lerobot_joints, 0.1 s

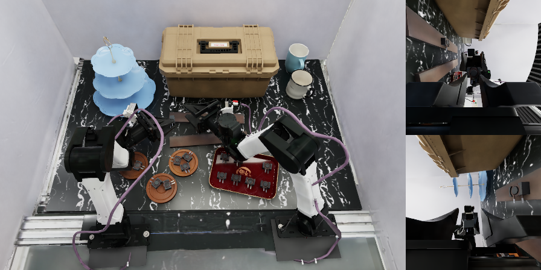R joints 42 121 54 62 6 90, 405 67 118, 81 57 -8, -6 -6 -100, 58. L joints -1 111 29 79 52 -90, 354 139 123, 59 -80 -2, 4 1 100, 30. Camera -164 50 946, 49 -3 -87, -5 -100 0
{"right_j1.pos": 41.8, "right_j2.pos": 121.3, "right_j3.pos": 53.7, "right_j4.pos": 62.3, "right_j5.pos": 5.9, "right_j6.pos": 90.2, "right_grip.pos": 64, "left_j1.pos": -0.9, "left_j2.pos": 111.1, "left_j3.pos": 29.0, "left_j4.pos": 78.9, "left_j5.pos": 52.5, "left_j6.pos": -89.8, "left_grip.pos": 33}

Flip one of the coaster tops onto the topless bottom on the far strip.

{"right_j1.pos": 44.2, "right_j2.pos": 122.7, "right_j3.pos": 53.6, "right_j4.pos": 67.3, "right_j5.pos": 5.7, "right_j6.pos": 91.7, "right_grip.pos": 65, "left_j1.pos": -0.9, "left_j2.pos": 111.1, "left_j3.pos": 29.0, "left_j4.pos": 78.9, "left_j5.pos": 52.5, "left_j6.pos": -89.8, "left_grip.pos": 21}
